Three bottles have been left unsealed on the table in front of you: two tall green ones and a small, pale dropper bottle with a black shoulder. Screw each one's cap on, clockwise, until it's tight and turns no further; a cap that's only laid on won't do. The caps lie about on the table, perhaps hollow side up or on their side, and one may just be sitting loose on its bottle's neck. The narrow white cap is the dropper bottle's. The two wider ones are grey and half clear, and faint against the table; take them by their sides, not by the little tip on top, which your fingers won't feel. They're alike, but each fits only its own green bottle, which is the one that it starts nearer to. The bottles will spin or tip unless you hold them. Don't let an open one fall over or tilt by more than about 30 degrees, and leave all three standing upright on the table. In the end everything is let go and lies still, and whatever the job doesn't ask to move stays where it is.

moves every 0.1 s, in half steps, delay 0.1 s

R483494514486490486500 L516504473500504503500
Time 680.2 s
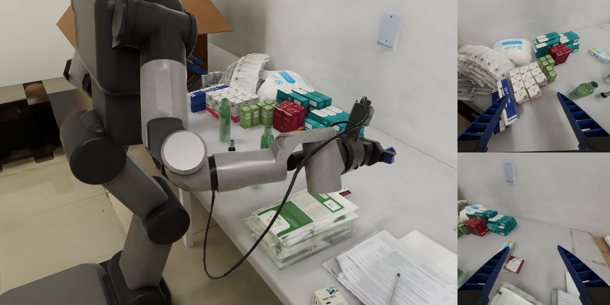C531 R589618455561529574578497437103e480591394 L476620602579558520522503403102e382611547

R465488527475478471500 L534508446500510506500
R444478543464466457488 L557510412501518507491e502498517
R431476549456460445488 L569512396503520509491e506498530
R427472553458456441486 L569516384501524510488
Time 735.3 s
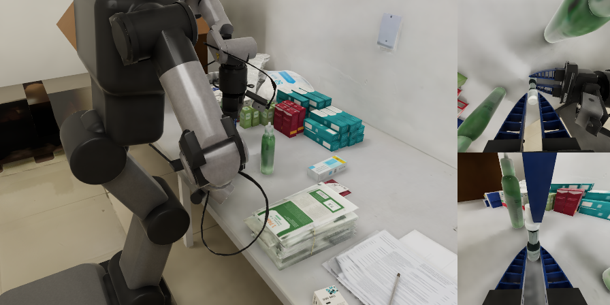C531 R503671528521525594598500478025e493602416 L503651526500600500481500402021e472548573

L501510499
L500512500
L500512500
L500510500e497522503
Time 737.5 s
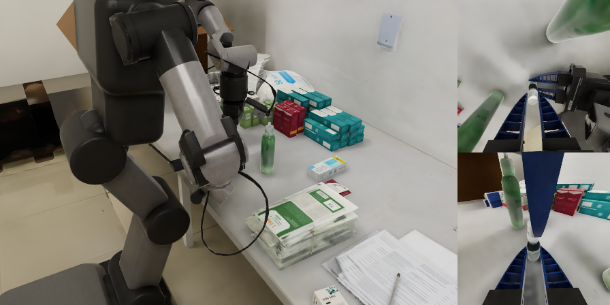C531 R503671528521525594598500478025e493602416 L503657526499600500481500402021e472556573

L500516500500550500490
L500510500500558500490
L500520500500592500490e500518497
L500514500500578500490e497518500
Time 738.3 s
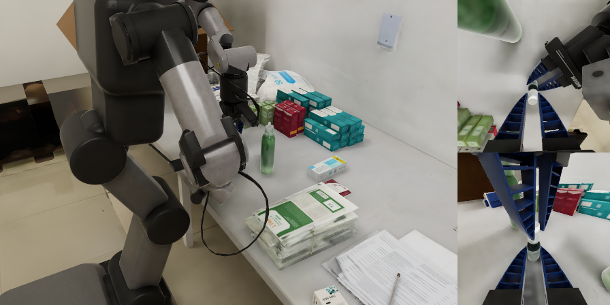C531 R503671528522526594597500478025e493602416 L503657526500600500417500444021e471557573

L500494503500558500490
L500500503500558500490e496510504
L500504503501556499490e496514504
L501508501500556500490
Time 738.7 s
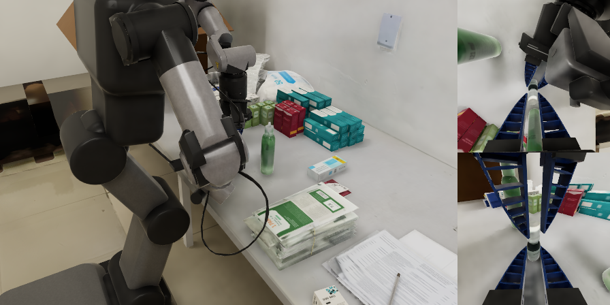C531 R503671528521525594598500478025e493602416 L503657526500600500401500485021e471556573

L501508501500558500490
L500500500500500500490
L500500500500500500490
L500500500500514500490
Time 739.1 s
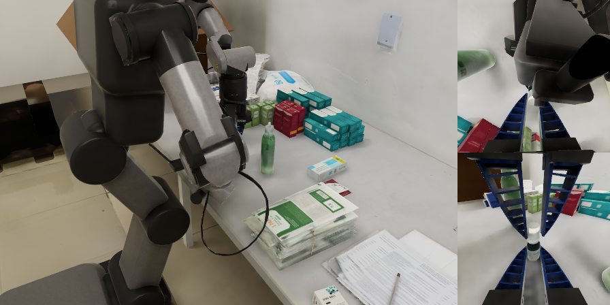C531 R503671528522525594597500478025e493602416 L503658526500600500400500507021e471557573

L500500500500506500490
hold
hold
hold
L501502501
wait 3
L500512500500518500490
L500512500500518500490
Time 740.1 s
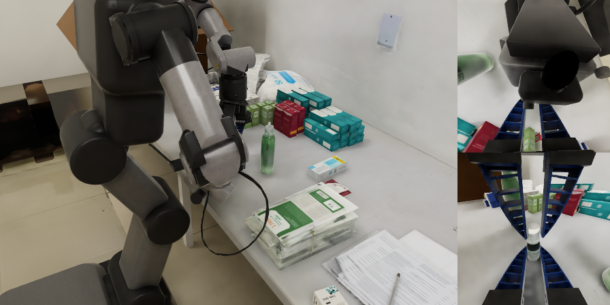C531 R503671528521525594598500478025e493602416 L503658526499600500401499514021e471557573

L501508501
L503512500500508500490e500510497
L503506500
L500500500500500500490
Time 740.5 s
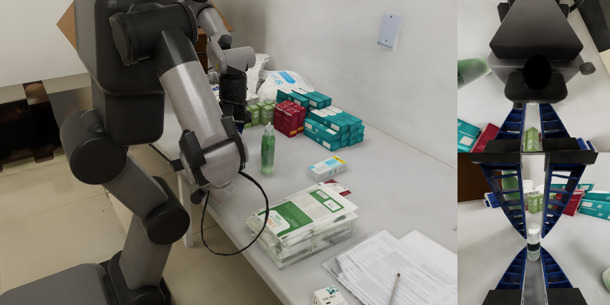C531 R503671528521525594598500478025e493602416 L503658526499600500402499518021e471557573

L500500500500500500490
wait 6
L500500500500518500490
L500500500500536500490
L500500500500542500490
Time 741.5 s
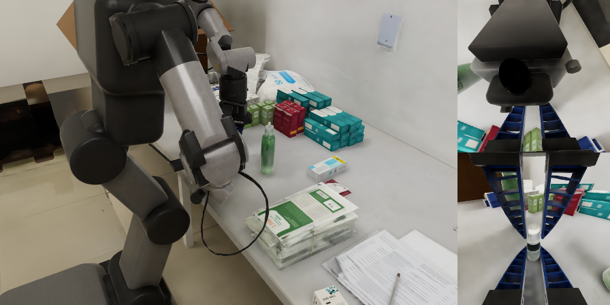C531 R503671528521525594598500478025e493602416 L503658526499600500404499528021e471557573

L500500500500544500490
L500500500500544500490
L500500500499542499490e496508504
L500500500499542499490e496510507
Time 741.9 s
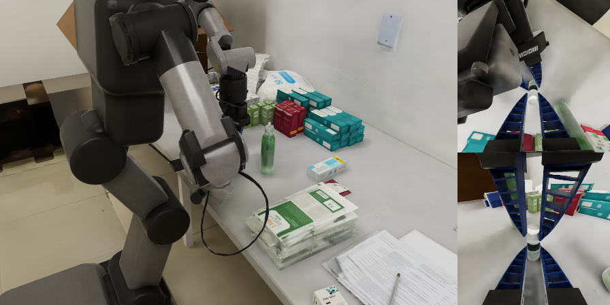C531 R503671528521525594598500478025e493602416 L503658526499600500418499557021e471557573

L500500500499542501490
L500500500500542500490
L501500499500542500490
L501500499499544499490
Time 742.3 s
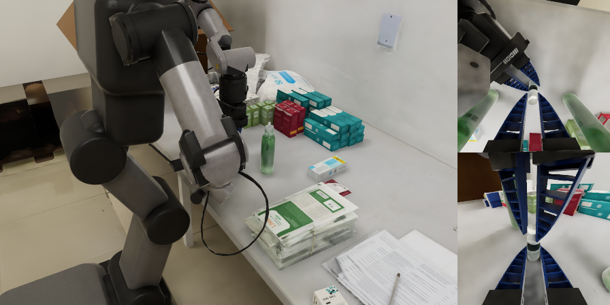C531 R503671528521525594598500478025e493602416 L503658526499600500440499580021e471558574

L501500499499542499490
L501500499499542499490
L501500499500544500490
L501500499500544500490e497510503
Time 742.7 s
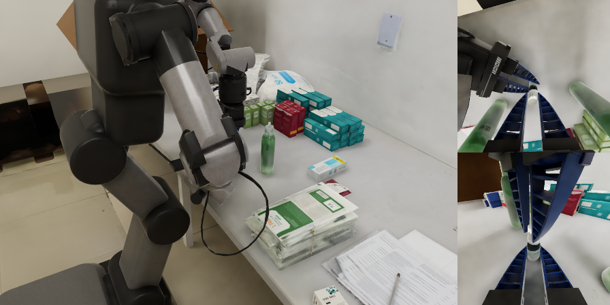C531 R503671528522525594597500478025e493602416 L503658526499600500468500595021e471557574

L500500500500500500490
L500500500500500500490
L499498501500512500490
L499496501500506500490
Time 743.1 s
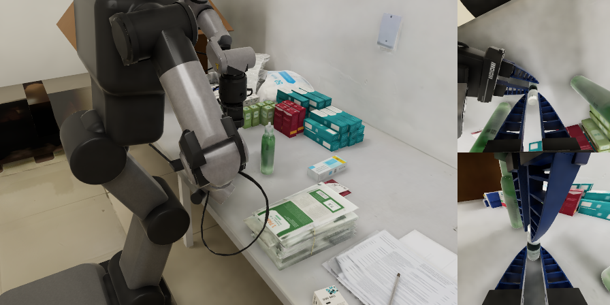C531 R503671528522525594597500478025e493602416 L503658526499600500478499598021e471558574

hold
hold
hold
L500498500500520500490
L500498500500538500490
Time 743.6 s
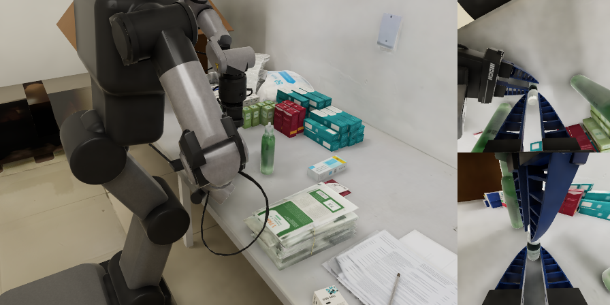C531 R503671528521525594598500478025e493602416 L503658527499600500482499598021e470558574

L500500500500500500490
L500500500500500500490
L500500500500512500490
hold
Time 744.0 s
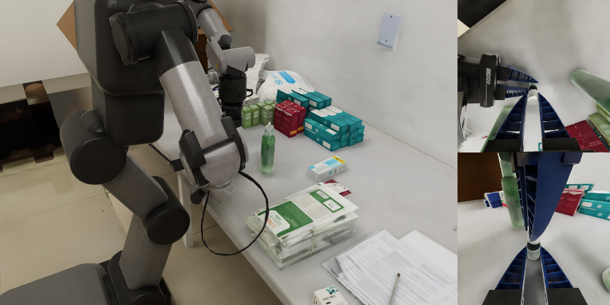C531 R503671528521525594598500478025e493602416 L503658527499600501492499600021e471558574

hold
hold
R500500500499500501522 L500500500500500500523
R500500500499500501522 L500500500500500500523
R501500499500500500518 L500500500500500500519
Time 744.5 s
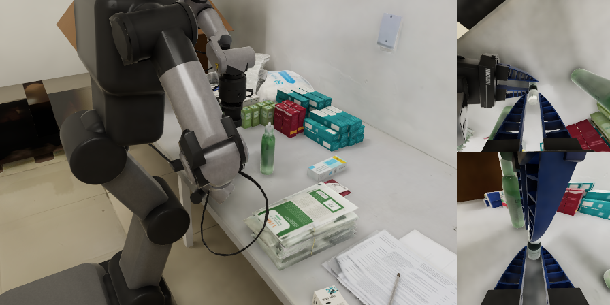C531 R502671528521526594598500478035e493602416 L503658527499600501493499600032e471558574

R507500499
R504500499
hold
hold
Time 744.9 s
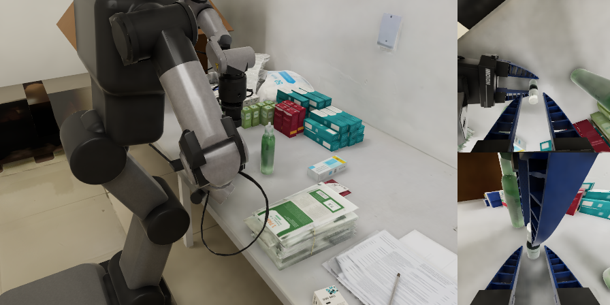C531 R503671528521526594598500478045e493602415 L503658527499600501493499600042e471557574

R496490482 L500474500
R492480460 L500450500
R486474439 L504424499
R483470430 L503414497
R484476440 L506428497
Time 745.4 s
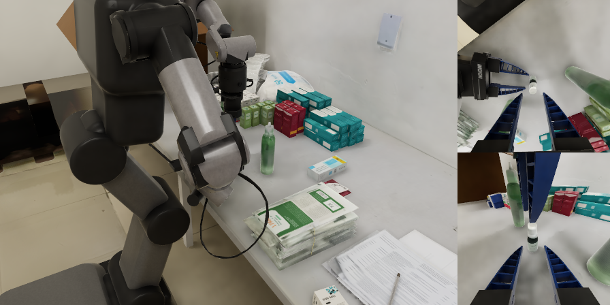C531 R501667520521526594598500478045e493598408 L502647527498600501493499600043e470552576

R488484456 L504446499
R492490480 L500472500
R495498491 L501490499
hold
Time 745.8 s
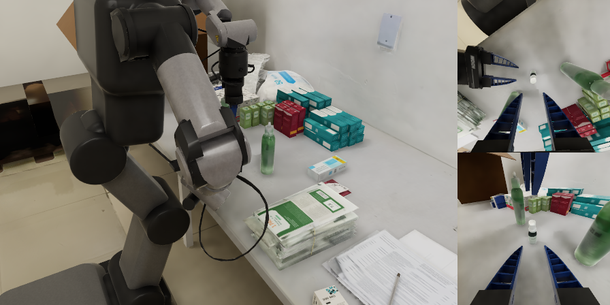C531 R500664513521526594598500478045e493593402 L503638527499600501493499600043e470546577

hold
hold
hold
hold
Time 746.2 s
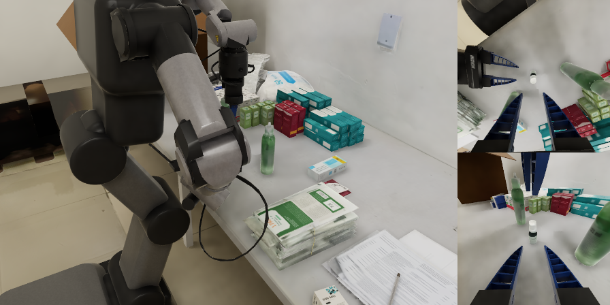C531 R499664513521526594598500478045e493593402 L503638527499600501493499600043e470546577

hold
hold
hold
hold
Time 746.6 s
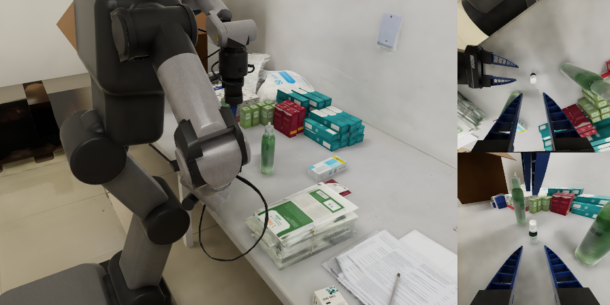C531 R499664512521526594598500478045e493593402 L503638527499600501493499600043e470546577

hold
hold
hold
hold
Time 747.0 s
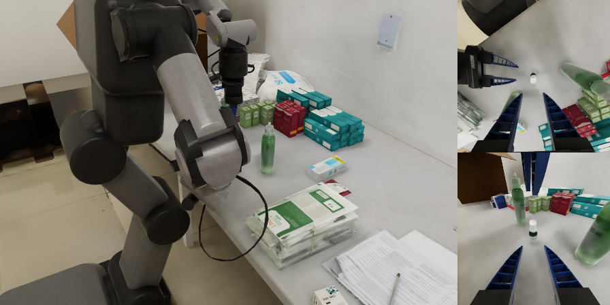C531 R499664512521526594598500478045e493593402 L503638527499600501493499600043e470546577

done
